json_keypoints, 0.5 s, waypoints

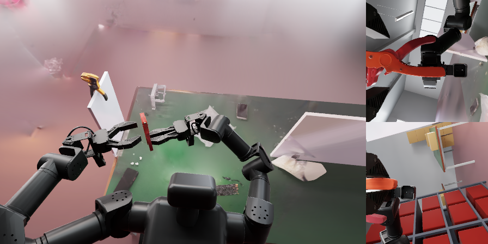R 329 188 400, -41 91 -1, -88 -40 24, 19. L 317 223 481, 42 -91 -1, 88 41 -25, 80. Camera -127 22 1222, 57 3 -82, 9 -100 3
{"right": {"points": [379.0, 78.9, 401.1, 346.6, 196.0, 395.8, 311.9, 180.2, 405.0]}, "left": {"points": [266.5, 331.6, 481.7, 361.1, 243.4, 468.0, 273.3, 202.3, 493.4]}}

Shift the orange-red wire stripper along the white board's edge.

{"right": {"points": [378.6, 78.7, 401.3, 337.7, 191.9, 398.1, 319.9, 183.9, 402.8]}, "left": {"points": [281.0, 299.0, 480.7, 372.7, 208.8, 467.4, 288.1, 170.5, 493.2]}}
